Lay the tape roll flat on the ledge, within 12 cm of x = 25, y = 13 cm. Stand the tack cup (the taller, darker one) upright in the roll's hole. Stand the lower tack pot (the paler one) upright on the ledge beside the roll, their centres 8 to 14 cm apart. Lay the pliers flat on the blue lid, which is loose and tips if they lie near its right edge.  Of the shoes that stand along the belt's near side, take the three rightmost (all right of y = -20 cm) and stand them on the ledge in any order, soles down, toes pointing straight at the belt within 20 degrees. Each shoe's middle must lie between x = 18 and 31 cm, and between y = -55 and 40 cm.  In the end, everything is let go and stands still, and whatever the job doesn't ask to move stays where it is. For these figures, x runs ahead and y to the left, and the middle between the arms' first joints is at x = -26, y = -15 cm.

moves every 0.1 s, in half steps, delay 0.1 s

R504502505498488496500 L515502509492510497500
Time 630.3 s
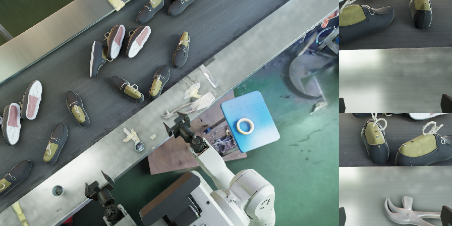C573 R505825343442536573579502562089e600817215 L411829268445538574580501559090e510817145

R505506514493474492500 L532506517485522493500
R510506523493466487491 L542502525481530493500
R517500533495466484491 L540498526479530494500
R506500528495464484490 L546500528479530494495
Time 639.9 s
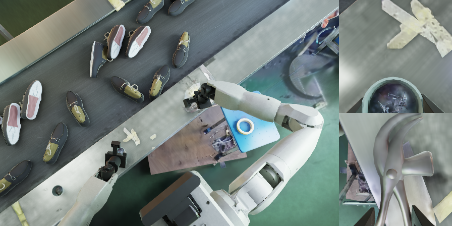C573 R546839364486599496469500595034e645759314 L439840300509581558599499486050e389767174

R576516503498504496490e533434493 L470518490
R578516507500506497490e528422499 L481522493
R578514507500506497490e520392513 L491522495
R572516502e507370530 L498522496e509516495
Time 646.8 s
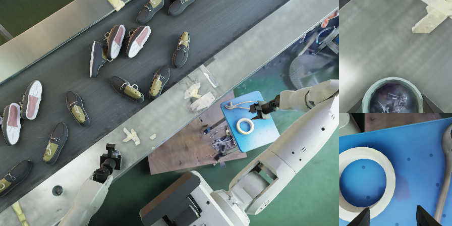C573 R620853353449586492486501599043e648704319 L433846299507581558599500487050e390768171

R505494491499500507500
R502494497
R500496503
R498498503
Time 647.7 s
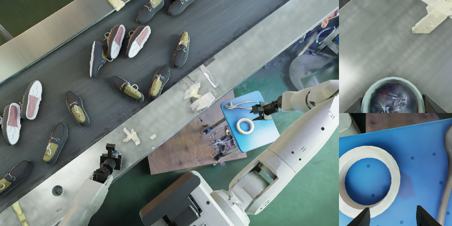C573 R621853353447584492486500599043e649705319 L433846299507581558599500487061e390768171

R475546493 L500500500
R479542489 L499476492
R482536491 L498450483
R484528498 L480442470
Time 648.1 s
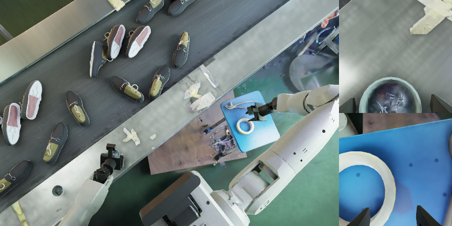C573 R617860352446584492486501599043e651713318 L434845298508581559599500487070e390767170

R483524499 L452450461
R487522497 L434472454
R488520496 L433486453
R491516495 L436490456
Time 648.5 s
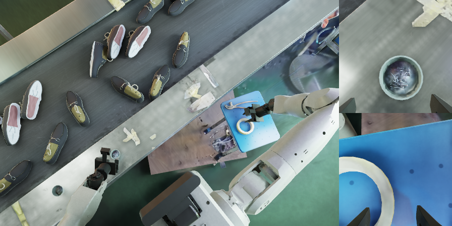C573 R614864352446584492486500599043e652718317 L428837291509581559599499486070e388760162

R490514497 L436490458
R493508499500500500460 L436490458
R496502499500500500460 L436490456e507474445
R499500502500500500471 L436490456500498503505e509474446
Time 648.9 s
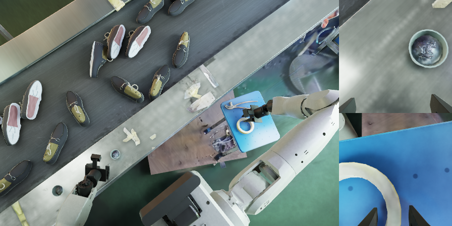C573 R613866352446584492486501599023e653720316 L418834284509581559599499486070e388754152

R499502502500500500484 L434494451500496503505
R499502502500500500485 L440502446
R499502502500500500485 L439496451
L436492456
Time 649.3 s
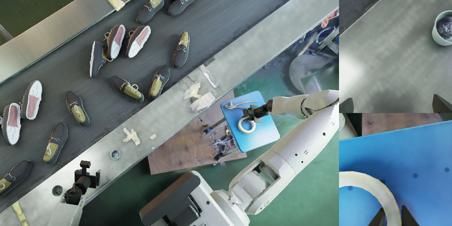C573 R613866352446584492486501599016e653720316 L407832276509580559599500486074e390748144

L436492456
R497478500 L436492456
R494454498 L435488457
R475440490 L442488460
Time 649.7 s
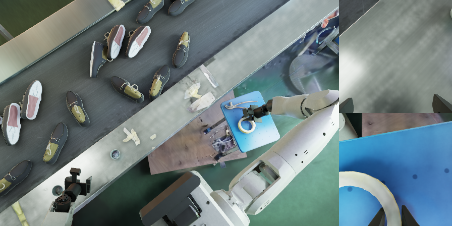C573 R612865351446584492487501599016e652719316 L396832268509580559599499486074e391743137

R464434495 L447490467
R458442493 L455492470
R448448485 L458492473
R447452484 L456492471
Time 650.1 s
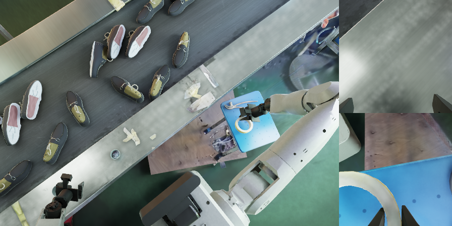C573 R604855349446584492486501599016e649707319 L388831262509581559599499486074e393739132

R445452483 L455490470
R444450484 L455490470
R441450488 L455490470
R444452487 L454490472
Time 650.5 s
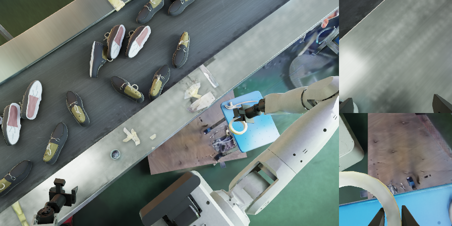C573 R593846345446584491486502599016e646699320 L381830256509581558599499486074e394737129

R450456486 L449490468
R456462489 L447488464
R476476494 L460490474
R492488501 L464490478
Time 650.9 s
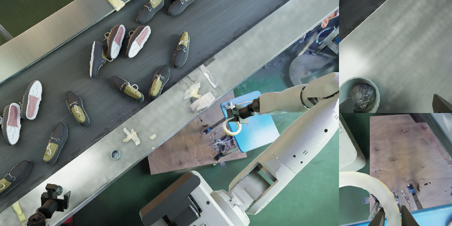C573 R584839343446584491486501599016e643692321 L373829251508581558599499487074e395734126

L467490480
L474492485
R504500501 L475492486
L475492483
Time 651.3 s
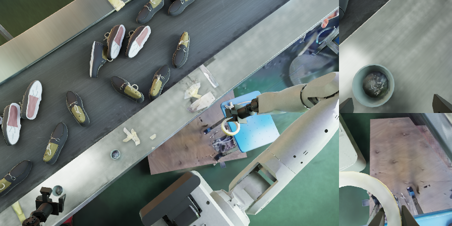C573 R582838343445583491486501599016e643691321 L369828248509581558599499487074e396733125

L477492487
L479494489
L482494491
L483494489
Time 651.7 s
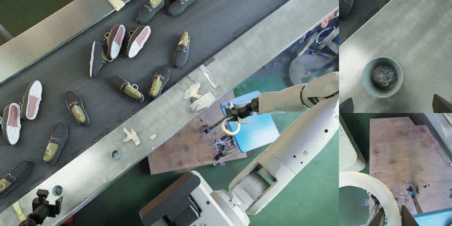C573 R582838343446583491486501599016e643691321 L366827245508581558599499487074e396732124

L481494488
L481492488
L483492492
L488494496
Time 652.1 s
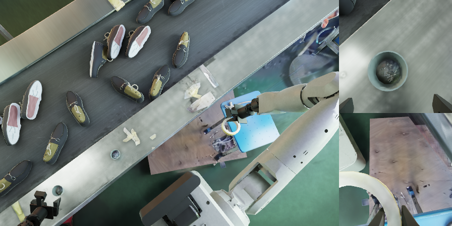C573 R582838343446583491486501599016e643691321 L364827244508581558599499487074e397732124

L493494499
L496496499
L496496499
L496496499
hold
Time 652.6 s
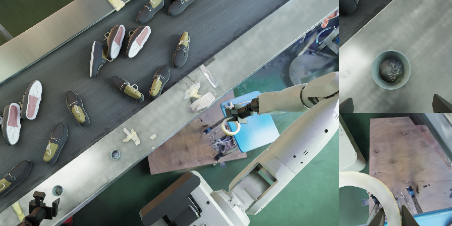C573 R582838343446583491486501599016e643691321 L363827243508581559599500487074e397732123

hold
hold
hold
R472498491 L502524514
R442498483 L504546528
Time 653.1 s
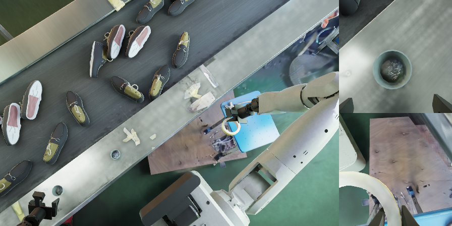C573 R583838343446584492486501599016e643691321 L362826243507581559599500487074e397732124

R443498482 L506544528
R437496480 L520542530
R438502475 L516540525
R442502478 L510536520
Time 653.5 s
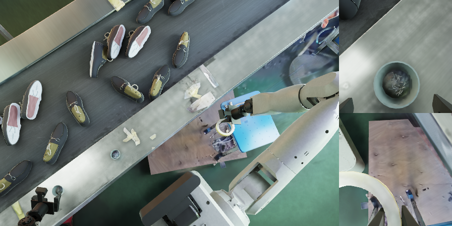C573 R574837341448585492486500599016e643693321 L362832249507580559599501487074e394736128

R428496475 L506534515
R431500475 L509532517
R438500475 L511526516
R432498473 L510524513
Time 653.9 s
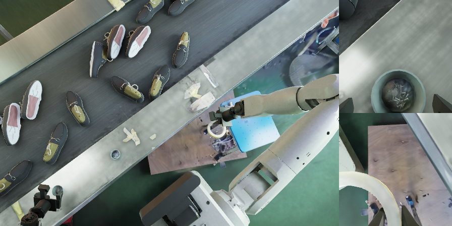C573 R561836338447585493486499599016e645699321 L362837252507580559599501488074e393739132

R432502473 L510522510
R438500475 L505520509
R434498471 L506514505498502499467
R432500473 L506508502498502499467
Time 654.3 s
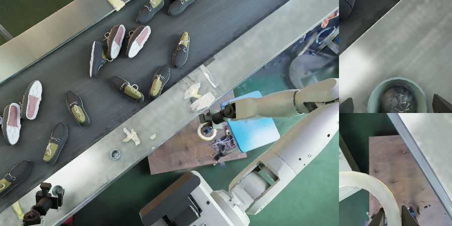C573 R549836335447584493487500599016e647708321 L362840254507580559599501487068e392741134

R436500475 L506504499498500499480
R433500469 L504506498498500499491
R438502472 L506506499498500499491
R450502476 L506504499498500499491
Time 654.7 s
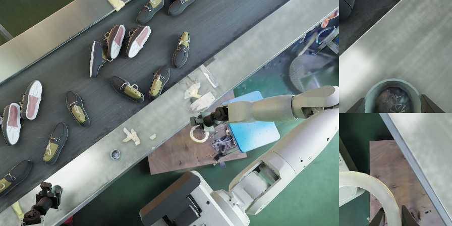C573 R538836332448585493486499599016e649721319 L362840254507580559599501487051e392741134

R457498477 L504504501
R456500481 L504504501
R459496488 L503504500
R443492486501502506490 L504504501
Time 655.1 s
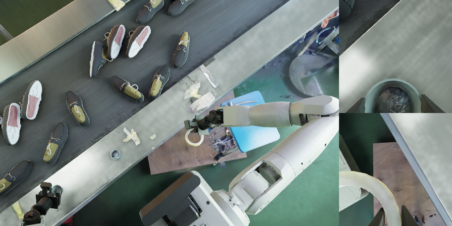C573 R531837328448585492486501599016e651735315 L362840254507580559599501487051e392741134

R455494483 L503504500
R456490489 L503504500
R441490482
R426492481 L501504498
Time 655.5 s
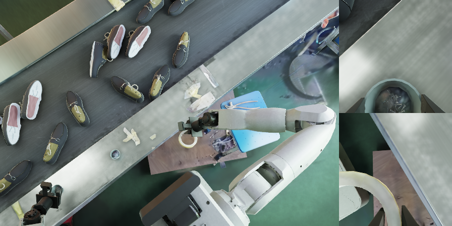C573 R524837326448585493487500599016e651750311 L363840254507580559599501487051e392741134

R423490479498500506490 L501504498
R417488476498500506490 L501482498
R416486481 L501460498
R429486488 L497456498
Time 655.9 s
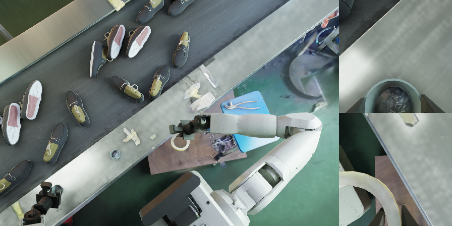C573 R512837322449585493487501599016e645767308 L364840254508581558599500487051e392741134

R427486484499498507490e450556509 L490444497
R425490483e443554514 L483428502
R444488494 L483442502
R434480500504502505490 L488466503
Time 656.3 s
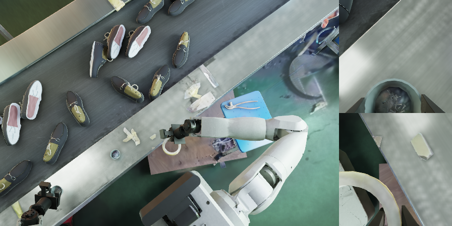C573 R501837317448585490486503599016e636778309 L364832253508582557599499486051e393738132

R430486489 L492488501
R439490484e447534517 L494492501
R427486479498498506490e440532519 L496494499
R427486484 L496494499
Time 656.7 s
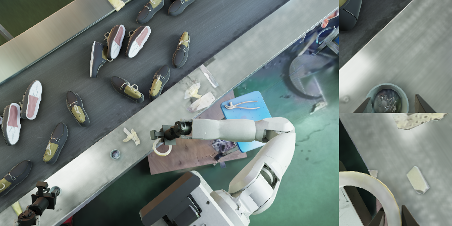C573 R490837314447584491487502599016e627786310 L363829254507581558599500487040e393737131

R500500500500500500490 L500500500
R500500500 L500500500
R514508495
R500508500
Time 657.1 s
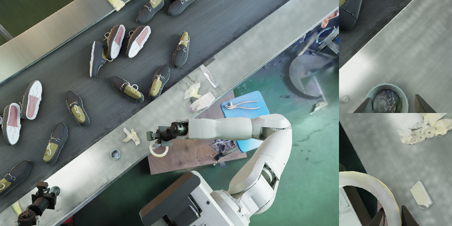C573 R487836314447585492486501599016e624786313 L363829254508581558599500487040e393737131

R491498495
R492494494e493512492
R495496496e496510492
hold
